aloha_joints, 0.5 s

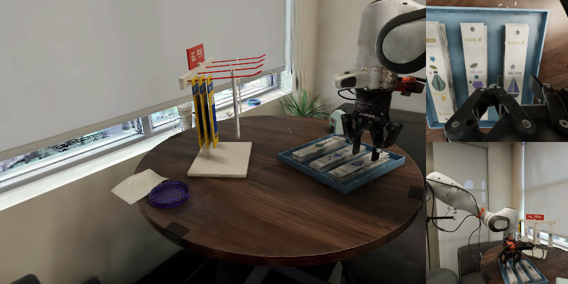R joints 3 -5 -12 -130 -1 124 -82, 496 -73 47, -1 2 -100, -97 26 1, 47. Camera 302 626 386, 67 -63 -39, -71 -70 -9
[0.058, -0.092, -0.205, -2.269, -0.014, 2.172, -1.440, 0.54]

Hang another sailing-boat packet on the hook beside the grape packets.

[0.084, -0.103, -0.234, -2.283, -0.044, 2.189, -1.433, 0.53]
